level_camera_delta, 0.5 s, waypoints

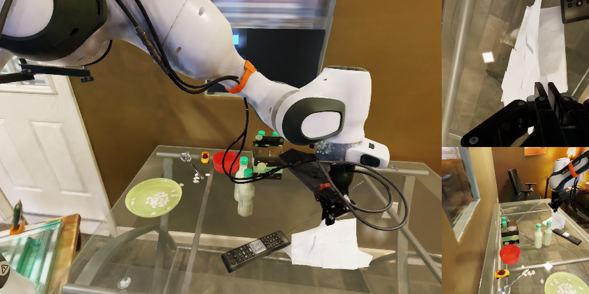R 263 414 384, 10 99 -10, -22 12 97, 9. Camera 546, 1 50 87, 100 -1 0

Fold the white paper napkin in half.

R496552549480489494491
